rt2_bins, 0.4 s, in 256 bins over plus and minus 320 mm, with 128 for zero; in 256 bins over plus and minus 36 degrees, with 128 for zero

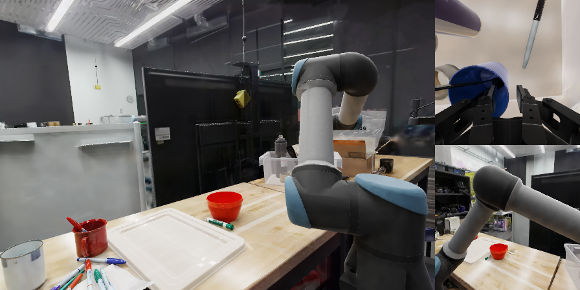R 445 -579 99, 10 4 -99, -95 -30 -10, 28. Camera -100 543 361, 76 -64 -10, -64 -76 -4

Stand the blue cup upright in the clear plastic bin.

0 126 127 158 128 128 128 51
